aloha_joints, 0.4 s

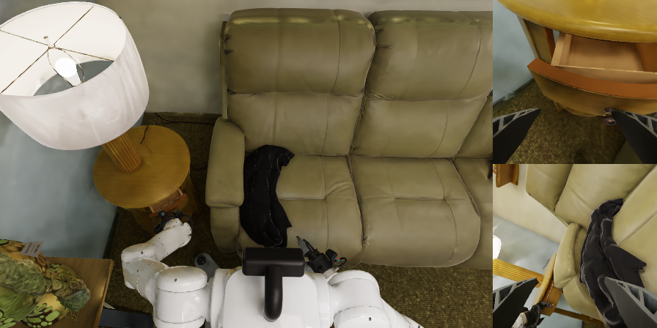R joints -111 -46 50 -79 97 -21 42, 289 -165 68, 85 51 -14, 13 -45 -88, 85. L joints 62 -48 -11 -52 -112 -19 33, 412 455 -59, 50 46 -74, 68 -73 1, 85. Camera -82 42 1336, 50 2 -86, 4 -100 -1
[1.088, -0.843, -0.194, -0.913, -1.953, -0.325, 0.571, 0.99, -1.933, -0.804, 0.878, -1.380, 1.702, -0.371, 0.728, 1.00]

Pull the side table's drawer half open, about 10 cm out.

[1.114, -0.820, -0.182, -0.986, -1.946, -0.353, 0.607, 0.99, -1.933, -0.804, 0.878, -1.380, 1.702, -0.371, 0.728, 1.00]
